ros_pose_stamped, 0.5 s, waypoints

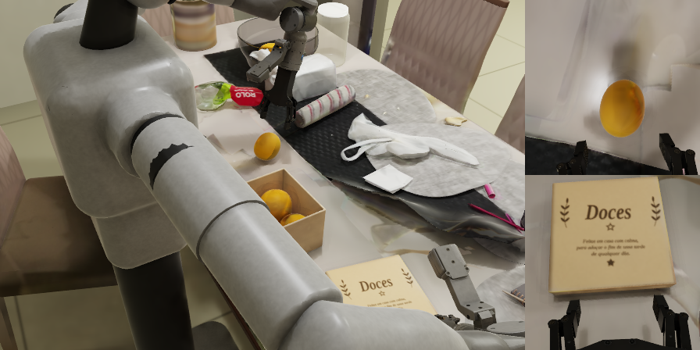R 337 -379 84, 17 68 -71, 97 -25 0, 72. L 432 262 111, -32 -12 -94, -34 94 0, 72. Camera -147 -702 830, 38 68 -63, 87 -49 0
right_pose: {position: {x: 0.3366, y: -0.3790, z: 0.0844}, orientation: {x: -0.730, y: -0.568, z: -0.300, w: 0.234}}
right_gripper: {position: 0.0718}
left_pose: {position: {x: 0.4321, y: 0.2616, z: 0.1108}, orientation: {x: 0.170, y: -0.970, z: 0.030, w: 0.169}}
left_gripper: {position: 0.0720}

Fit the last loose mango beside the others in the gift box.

right_pose: {position: {x: 0.3367, y: -0.3788, z: 0.0845}, orientation: {x: -0.730, y: -0.567, z: -0.300, w: 0.234}}
right_gripper: {position: 0.0724}
left_pose: {position: {x: 0.4102, y: 0.2575, z: 0.0511}, orientation: {x: 0.167, y: -0.971, z: 0.030, w: 0.169}}
left_gripper: {position: 0.0724}
